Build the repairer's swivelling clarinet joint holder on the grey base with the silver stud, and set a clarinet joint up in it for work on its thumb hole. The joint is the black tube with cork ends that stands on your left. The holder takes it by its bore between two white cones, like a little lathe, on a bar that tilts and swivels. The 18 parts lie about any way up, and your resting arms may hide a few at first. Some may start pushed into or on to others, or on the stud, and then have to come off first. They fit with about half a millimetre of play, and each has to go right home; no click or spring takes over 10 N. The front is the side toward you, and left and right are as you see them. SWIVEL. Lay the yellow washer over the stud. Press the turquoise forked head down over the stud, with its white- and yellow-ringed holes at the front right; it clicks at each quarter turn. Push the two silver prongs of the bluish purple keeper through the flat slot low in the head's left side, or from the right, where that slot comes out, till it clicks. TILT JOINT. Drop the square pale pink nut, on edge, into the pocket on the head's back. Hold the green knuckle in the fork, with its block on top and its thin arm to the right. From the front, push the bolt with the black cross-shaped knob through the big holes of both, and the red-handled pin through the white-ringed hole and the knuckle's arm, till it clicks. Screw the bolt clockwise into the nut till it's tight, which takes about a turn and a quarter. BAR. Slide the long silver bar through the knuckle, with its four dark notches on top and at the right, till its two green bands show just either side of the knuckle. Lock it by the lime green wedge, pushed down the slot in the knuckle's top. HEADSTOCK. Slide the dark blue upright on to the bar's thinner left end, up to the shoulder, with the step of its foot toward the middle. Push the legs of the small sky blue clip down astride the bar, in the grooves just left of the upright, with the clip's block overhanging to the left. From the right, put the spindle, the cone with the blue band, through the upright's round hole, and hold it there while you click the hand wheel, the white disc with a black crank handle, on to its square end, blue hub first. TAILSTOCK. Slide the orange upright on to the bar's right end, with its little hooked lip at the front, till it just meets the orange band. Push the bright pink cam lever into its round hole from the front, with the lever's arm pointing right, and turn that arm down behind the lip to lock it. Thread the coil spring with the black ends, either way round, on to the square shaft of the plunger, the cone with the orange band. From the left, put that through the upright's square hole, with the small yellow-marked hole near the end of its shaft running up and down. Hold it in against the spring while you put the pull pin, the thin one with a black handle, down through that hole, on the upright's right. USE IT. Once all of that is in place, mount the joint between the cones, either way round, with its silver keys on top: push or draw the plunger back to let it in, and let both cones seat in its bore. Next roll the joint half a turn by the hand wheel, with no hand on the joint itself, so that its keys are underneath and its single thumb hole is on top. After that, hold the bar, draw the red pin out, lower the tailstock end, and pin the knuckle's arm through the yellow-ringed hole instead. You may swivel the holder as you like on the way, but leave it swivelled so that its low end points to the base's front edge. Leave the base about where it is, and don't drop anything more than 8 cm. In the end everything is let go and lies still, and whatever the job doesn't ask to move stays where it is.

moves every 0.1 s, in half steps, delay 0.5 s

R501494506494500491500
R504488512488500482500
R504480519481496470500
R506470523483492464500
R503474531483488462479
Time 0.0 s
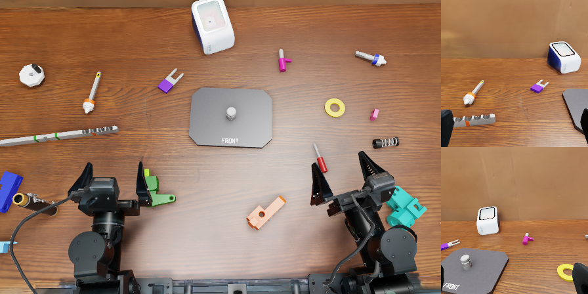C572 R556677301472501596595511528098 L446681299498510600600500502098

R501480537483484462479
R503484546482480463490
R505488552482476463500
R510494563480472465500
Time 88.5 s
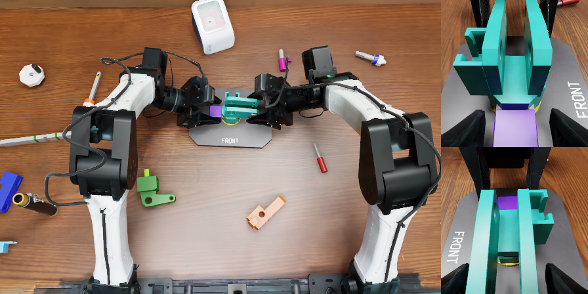C572 R516711342415553503504501600057 L498715342588547497496501400050

R502494501 L499500509
R502494501 L498500511
R502494501 L497500508
R502492501 L498504506
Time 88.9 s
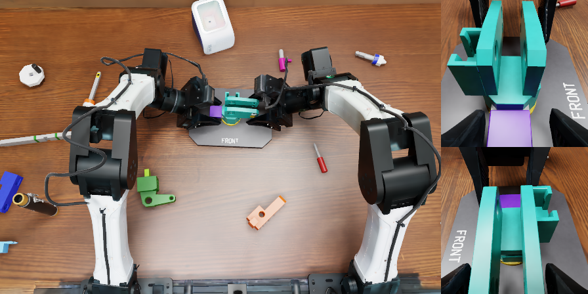C572 R516712341415553502504502600057 L498715341589546495496498400050

R499492502 L497508501
R499492502 L497508501
R500492500 L497508501
R500492500 L497508501
R500494500 L497508501
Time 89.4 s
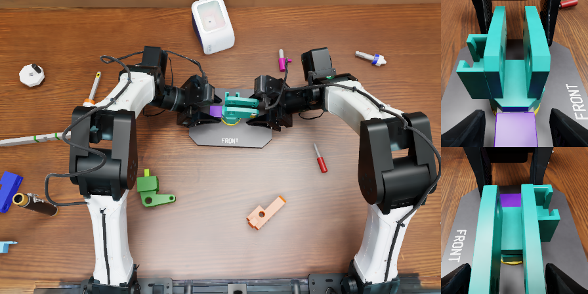C572 R516712341415553502504502600057 L498714342589546496495501400050

R497494501 L498510499
R499496502 L498510499
R500496500 L498508499
R502496501 L498504499
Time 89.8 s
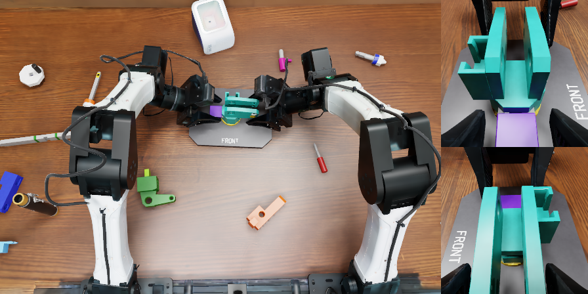C572 R516712341415552502504502600057 L498713342589546496495501400050

hold
R499496502
R499496502
hold
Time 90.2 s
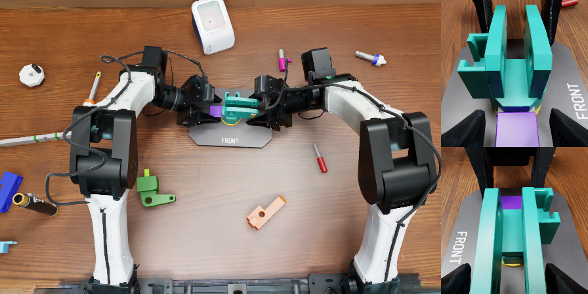C572 R516712341415552502504502600057 L498714342589546496495501400050

R499496502
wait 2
R502496501
hold
R512498501499500497500 L488496499
R523498499 L480490501
R533490501 L468482505
R543478508504500498500 L463472508509502501500
R547468513507500497500 L474464499525502510500
R545458519513500499500 L488460489536500518500
R558462525515502496493 L496448473542496527500
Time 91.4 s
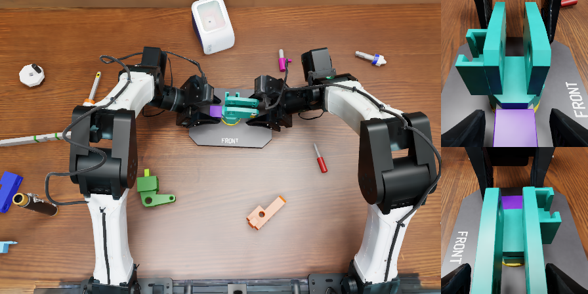C572 R516712340415552501503504600057 L497714341589546495496498400050

R571468531515504493493 L500436468543490529500
R583478538515508489500 L497442469535486526500
R589488539514508483500 L501458467527484524500
R586496534512508479500 L499472470520484521500
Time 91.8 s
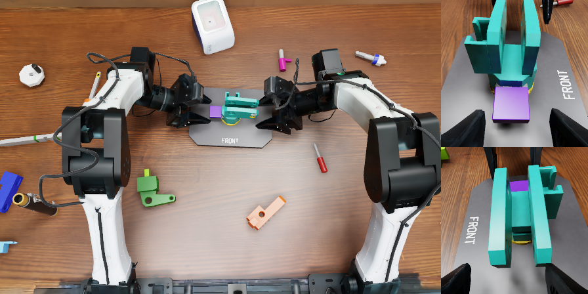C572 R522711338416554499505508600057 L492713341588548497497499400050

R587502533510508478500 L497474469519482518500
R591510530509508477500 L495468472523480516500
R595514528507510476500 L496464471524480514500
R598518523504510473500 L494464469524480511500
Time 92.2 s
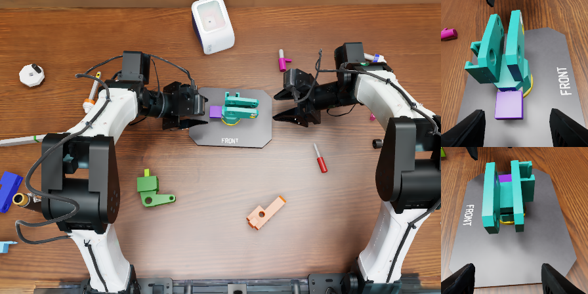C572 R533707342417555504509506599051 L490705337582556514500525403050

R598522516501508474500 L493468471523478509500
R599524515498508474500 L491470470522478507500
R601526511497508476500 L490470469523476506500
R601532504495508475500 L488470468525476503500
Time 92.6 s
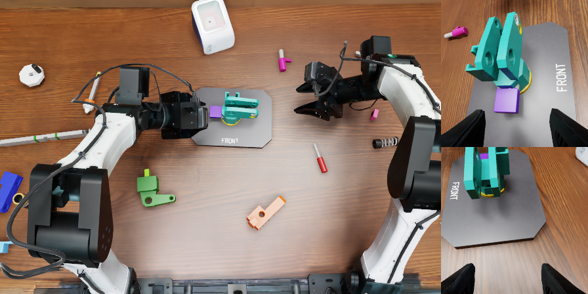C572 R546705346422562511515501599051 L489702333576559528506537407050

R599536500493506476500 L487470467523476501500
R600536496490506476500 L485474465520476499500
R602534492491506477500 L484474467521476497500
R602534490491506477500 L484474467522474496500
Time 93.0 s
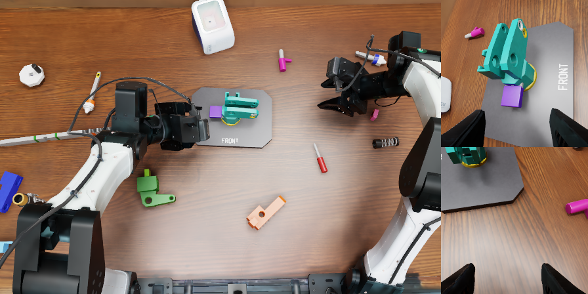C572 R561704348430569517521497598051 L488697329570556544513550415050

R599532483489504478500 L485478468521476495500
R590532482487504479500 L486482474516480494500
R580532482488502482500 L487486479511482495500
R567530483489502485500 L490488483509486497500
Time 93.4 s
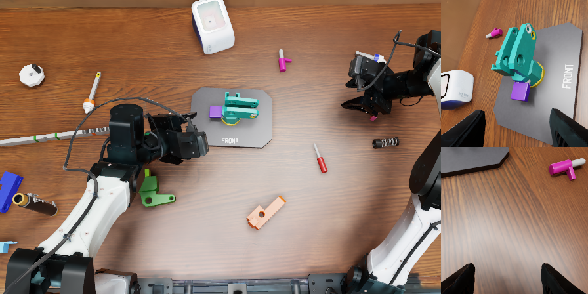C572 R575704348438576520527496596051 L486692324566548558521562425050

R550530488491500489500 L493488488509488497500
R542530488490500490500 L496492492506492499500
R538528487490500490500 L499496494503494499500
R538528487491500492500 L499494494503494499500
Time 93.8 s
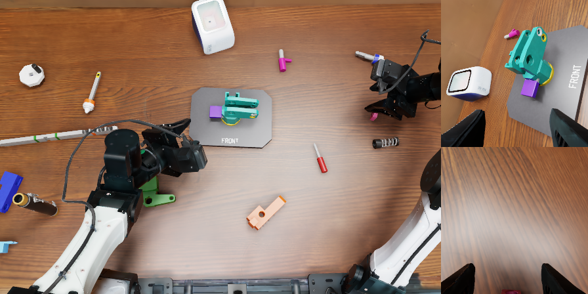C572 R589704346445581521531496595051 L484689319561539569530569434050

R537528489490500493500 L499496494
R535526488490500493500 L501494496
R531526490490500493500 L499496497
R531526487490500493500
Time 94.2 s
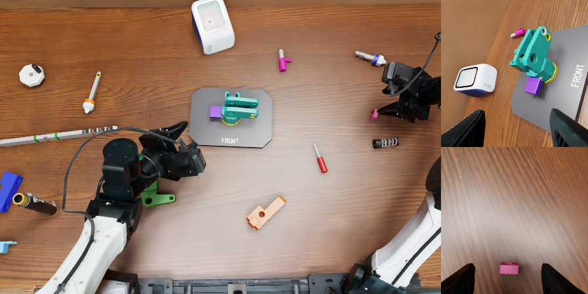C572 R596705344450584520532496595051 L483688318559536572533571438050

R528526490491500496500
R524526493491500496500
R521526495492498497500
R516528494492498497500
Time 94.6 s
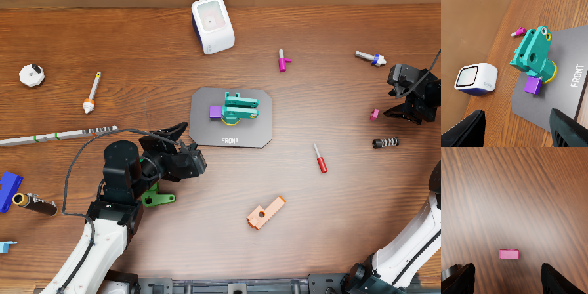C572 R599705343452585520533497594051 L483688317558536573534571438050

R513528495492498497500
R513528495492500497500
R513528495492500497500
R512524493492500497500
